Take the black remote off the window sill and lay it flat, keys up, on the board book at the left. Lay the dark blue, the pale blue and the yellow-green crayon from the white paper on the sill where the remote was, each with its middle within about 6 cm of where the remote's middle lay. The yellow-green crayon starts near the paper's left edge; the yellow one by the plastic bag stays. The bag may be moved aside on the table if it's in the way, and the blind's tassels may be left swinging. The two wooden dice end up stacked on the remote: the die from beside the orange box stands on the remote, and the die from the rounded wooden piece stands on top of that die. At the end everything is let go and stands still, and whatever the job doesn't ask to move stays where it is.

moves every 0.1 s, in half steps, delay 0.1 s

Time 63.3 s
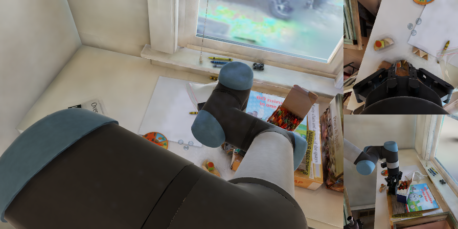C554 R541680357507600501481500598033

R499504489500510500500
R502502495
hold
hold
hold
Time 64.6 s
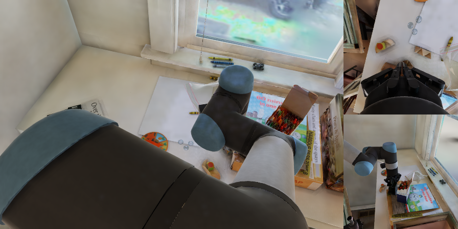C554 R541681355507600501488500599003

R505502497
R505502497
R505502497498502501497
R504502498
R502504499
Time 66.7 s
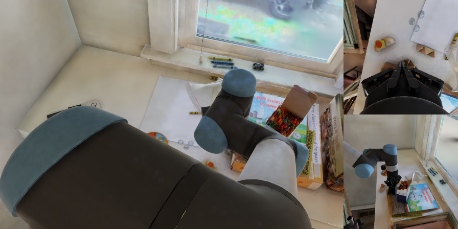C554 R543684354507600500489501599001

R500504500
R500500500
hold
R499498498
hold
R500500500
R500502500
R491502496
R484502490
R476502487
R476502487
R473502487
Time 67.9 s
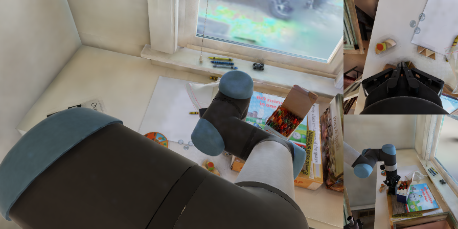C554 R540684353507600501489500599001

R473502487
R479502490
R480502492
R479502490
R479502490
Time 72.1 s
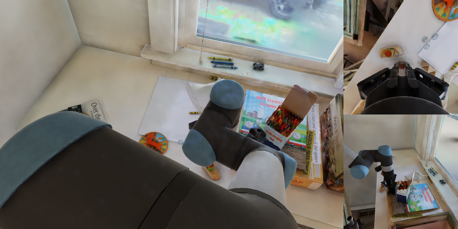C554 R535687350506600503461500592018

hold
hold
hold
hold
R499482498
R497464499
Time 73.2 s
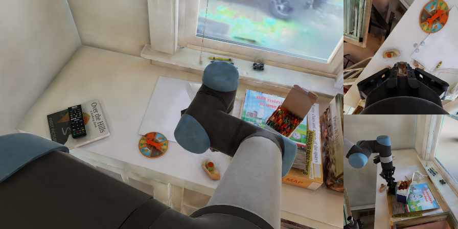C554 R525670352505600502456500590018

R428430522502478499490
R459458516502486499490
R482476509502494499490
R499490503
R499490503
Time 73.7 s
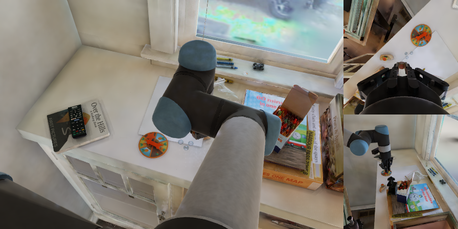C554 R516663354505600503447501585018

R499490503
R499490503
R499494503
hold
hold
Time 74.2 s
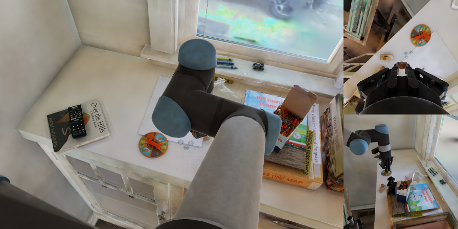C554 R516662355505600503447500585018

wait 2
R484500513
R436504543500496500490
R367514582500492500490
R292524608500490500490
R233536611500488500490
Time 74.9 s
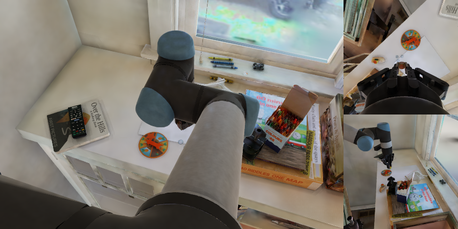C554 R496663367505600504444499583018

R195544592498488501490
R299534549497492499490
R300536528497492499490
R287538512499490498490
R248546505500490500490
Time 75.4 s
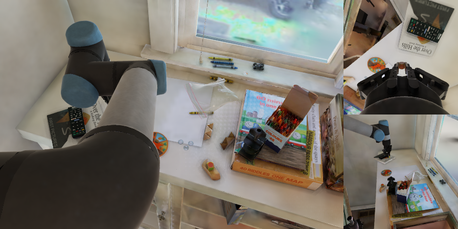C554 R439669381505600505437500578018

R337534492
R429522493
R483512497
R502510499
R502510499
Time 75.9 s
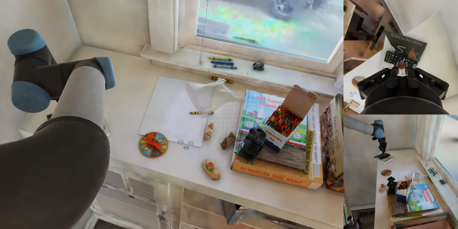C554 R418673380505600505435499576018

R504510498
R504510498
R502508499
R502506499
hold
hold
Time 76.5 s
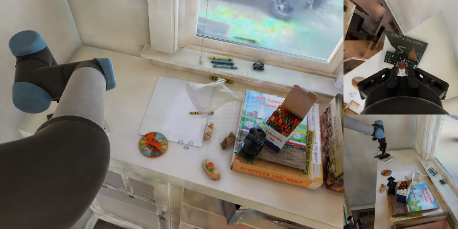C554 R419674380505600505435500576018

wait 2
R500506500
R500514500
R500520500
R500520500
R500514500
R500510500
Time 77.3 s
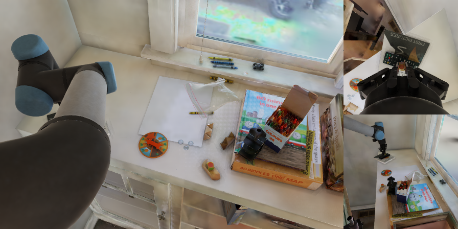C554 R419677380505600505435500576018

R499506498
hold
hold
hold
R500500500500498500515
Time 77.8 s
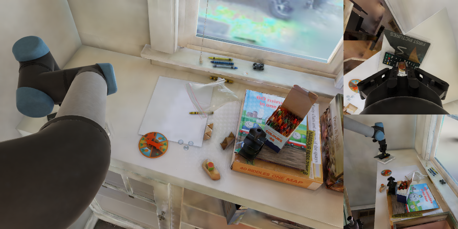C554 R419678380505600505435500576018

R500500500500498500515
R499500498500498500515
R500500500500500500510
hold
hold
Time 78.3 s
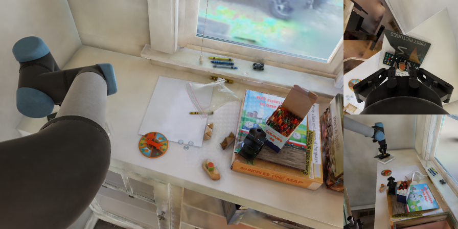C554 R419678380505600505435500576033

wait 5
R504482498
R505466497
R528442488498516501500
R549430482497534504500
R564430477498544505500
R563438478498542505500
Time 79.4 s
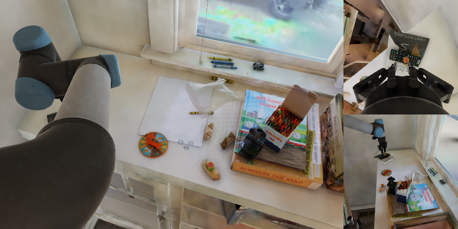C554 R426667377504600502448500585033

R539464485499524503500
R517482494501510502500
R501496497
R501496497
R502496499
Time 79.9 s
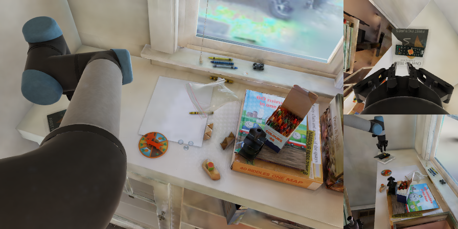C554 R431663375503600502457500590033

R500496500
R500496500
hold
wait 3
R519502502
R572506500498506501500
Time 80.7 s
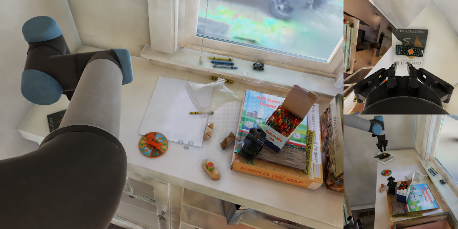C554 R431662375503600502457499590033

R643514496498510501500
R709520480498516501500
R752526459498518501500
R772528431499522503500
R768532405499522503500
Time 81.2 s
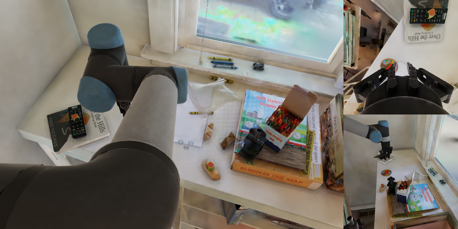C554 R471666370502600500467500594033

R747532381499522503500
R713532371499520503500
R671528377501518502500
R623522396501514502500
R573514432500508500500
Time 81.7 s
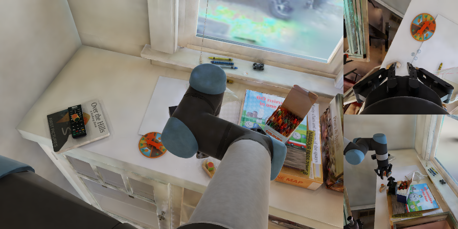C554 R524674342500600500484500599033

R530506470
R506502495
hold
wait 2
R500510500500508500500
R499518498500514500500
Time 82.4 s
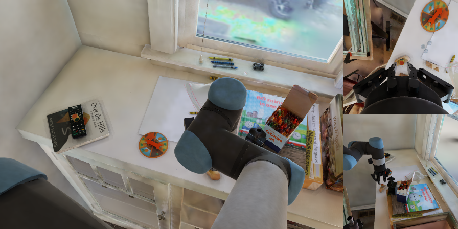C554 R528675338500600500486500599033

R499526498500512500500
R499526498
R500528500
R499528498
R499524498
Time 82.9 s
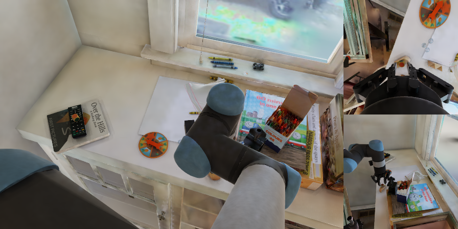C554 R528680338500600501491499600033

R499516498
R499510498
R499508498
R499506498
R499506498
R499506498498500501467
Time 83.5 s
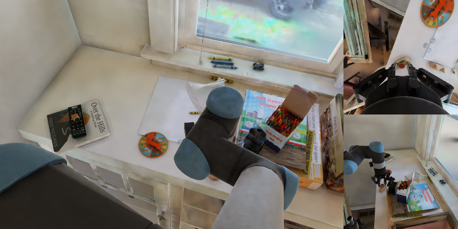C554 R528681338500600500491500600033

R499504498498500501467
R500502500498500501467
R500500500500500500482
R500500500500500500482
R500500500500500500482
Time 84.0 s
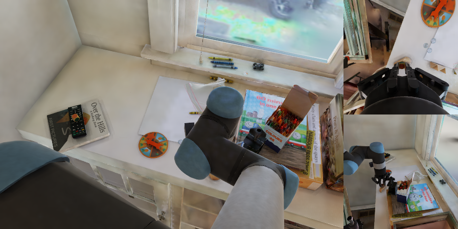C554 R528682338500600500491500600017

hold
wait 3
R495486503
R488470504
R469450513500484500490
R450438521502468499490
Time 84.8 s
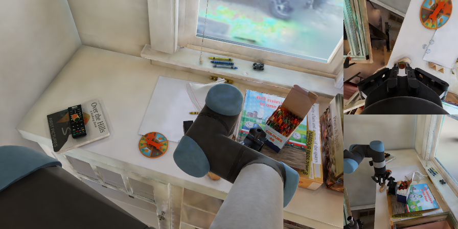C554 R525678338500600499490501599018

R430430530502456499490
R422428532502454499490
R428436531500460500490
R436444525502464499490
R465466515502480499490
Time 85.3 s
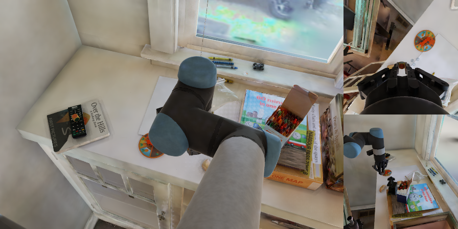C554 R510664345500600499458501591018

R484482508502490499490
R501494502
R501494502
R500496500
R500496500
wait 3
R484498517
R436496561500494500490
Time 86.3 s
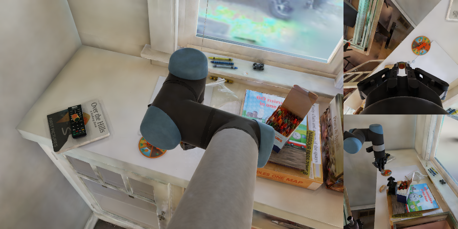C554 R507662346500600500454500589018

R365498614500486500490
R288506648500480500490
R224518651498478501490
R309518591498486501490
R292524568498486501490
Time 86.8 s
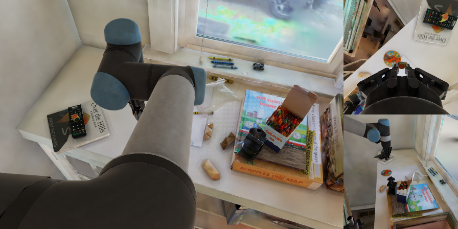C554 R463662374500600500443500582018

R271528552500484500490
R298526543500486500490
R343526516498490501490
R394520506498494501490
R412516504
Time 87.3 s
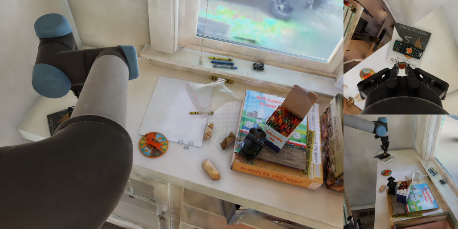C554 R423666382500600500435499576018

R479510499
R499506498
R500506500
R499506498
R499506498
R500504500
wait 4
R496504496
R495506494
R491506491
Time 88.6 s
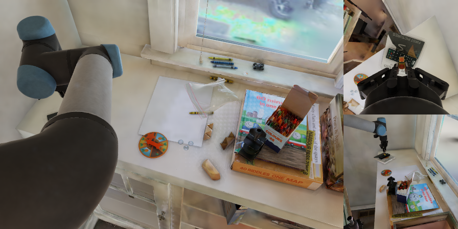C554 R420668381500600500435500576018

R493502495
R494504496
R497504499
R498508501
R498508501
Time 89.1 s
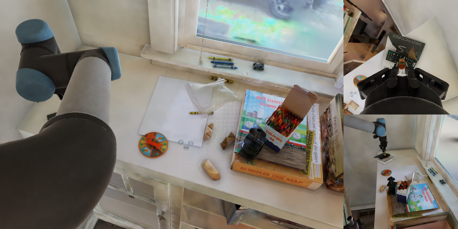C554 R419669381500600500435500576018

R497508499
R499506498
R499506498
R499506498
R498506501
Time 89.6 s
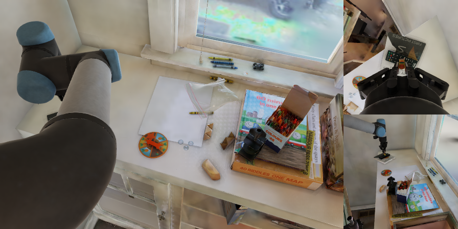C554 R419671380500600500435500576018

R498506501
R498506501
R499506498
R500506500
R498508501
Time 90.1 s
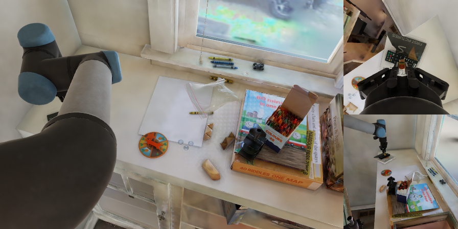C554 R419672380500600500435500576018

R498506501
R498504501
R500504500
hold
hold
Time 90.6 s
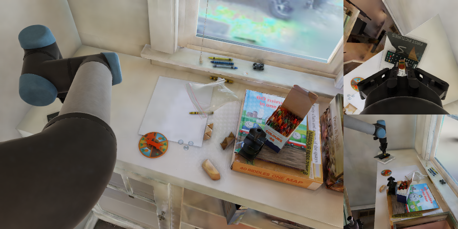C554 R419673380500600500435500576018

hold
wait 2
R500500500500500500515
R500500500500500500515
R500500500500500500515
R500500500500500500510
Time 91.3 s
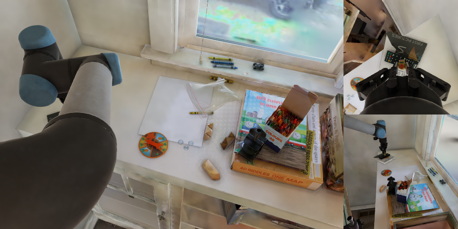C554 R419673381500600500435500576032

hold
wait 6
R500480500
R501462502
R512428510500500500540
R521406521500500500540
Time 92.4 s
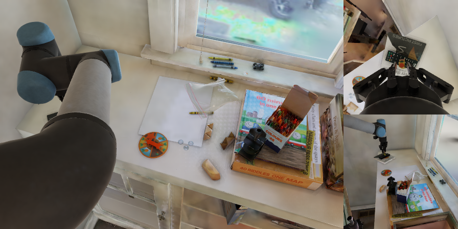C554 R420670381500600499435500576033

R529398528502500499540
R530404530502500499540
R521438519503500501528
R511466508503500501515
R503488501
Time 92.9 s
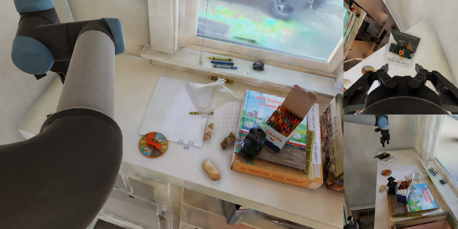C554 R425653385500600499435501576083

R503488501
R501488502
R501488502
R501492502
R503496501
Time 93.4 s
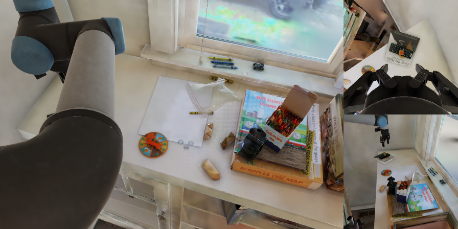C554 R425652385500600500435500576085

hold
hold
hold
hold
hold
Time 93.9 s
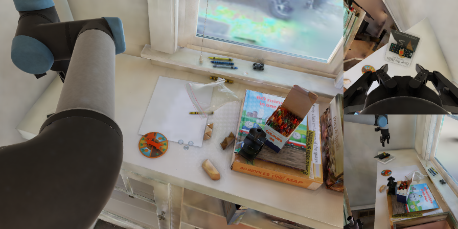C554 R425652385500600500435500576085

hold
hold
hold
hold
hold
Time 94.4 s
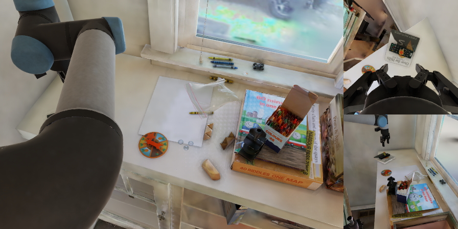C554 R425652385500600500435500576085

hold
hold
hold
hold
hold
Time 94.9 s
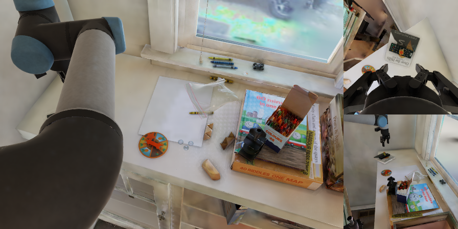C554 R425652385500600500435500576085

done
